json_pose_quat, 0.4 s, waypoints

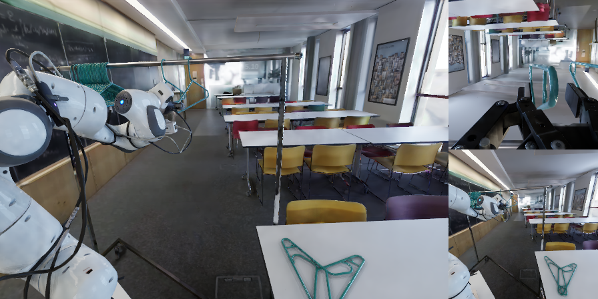R 552 284 659, 89 42 -17, -42 91 1, 44. Camera -49 -525 772, 71 64 -31, 66 -75 -3
{"arm": {"position": [0.552, 0.284, 0.659], "rotation": [0.630, -0.163, 0.746, 0.141], "gripper": 0.044}}

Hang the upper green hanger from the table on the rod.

{"arm": {"position": [0.552, 0.285, 0.658], "rotation": [0.629, -0.164, 0.747, 0.139]}}
